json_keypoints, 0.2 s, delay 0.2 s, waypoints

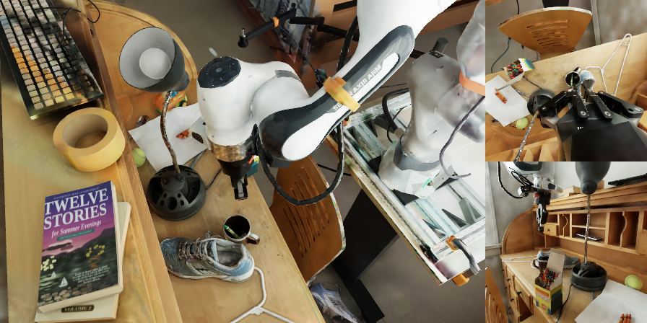R 509 -53 244, -6 9 -99, 32 95 6, 13. Camera 679 306 954, -24 -51 -83, -90 43 0
{"arm": {"points": [517.1, -63.2, 363.0, 504.1, -68.2, 242.7, 514.5, -37.4, 244.7]}}

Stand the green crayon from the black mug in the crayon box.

{"arm": {"points": [546.5, -53.1, 260.5, 539.1, -66.6, 140.3, 552.3, -36.3, 140.6]}}
